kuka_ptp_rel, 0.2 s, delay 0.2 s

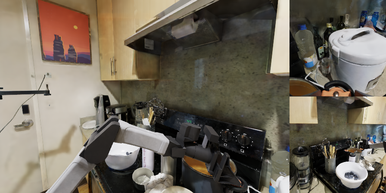R joints -32 131 107 9 30 7, 505 -409 181, 44 -87 -22, -89 -46 2, 67. Camera 11 -435 517, 73 67 -12, 67 -74 0

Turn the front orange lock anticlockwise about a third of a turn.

PTP_REL {A1 -0.05, A2 0.05, A3 -0.09, A4 0.06, A5 -0.03, A6 -0.01}
GRIP(66.6)
